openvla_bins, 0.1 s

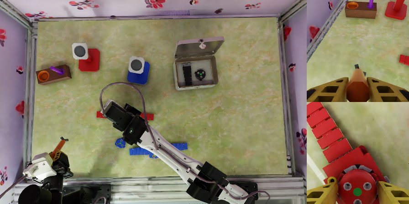R -126 55 818, -31 -12 94, 54 -84 7, 42. L -342 179 679, -26 -72 64, 95 -32 3, 18. Camera 862, 0 -9 -100

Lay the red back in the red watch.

128 128 129 127 128 128 73 128 128 128 128 128 128 9
